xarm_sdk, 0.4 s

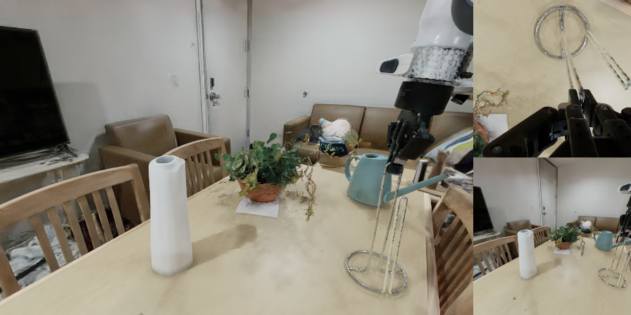R 505 -16 273, 8 9 -99, -62 78 2, 6. Camera 353 495 458, 75 -56 -35, -60 -80 0
arm.set_servo_cartesian([505.4, -16.4, 273.0, 178.8, 6.8, -141.5])
arm.set_gripper_position(61)

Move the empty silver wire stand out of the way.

arm.set_servo_cartesian([523.3, -15.6, 273.1, 180.1, 9.7, -141.3])
arm.set_gripper_position(4)
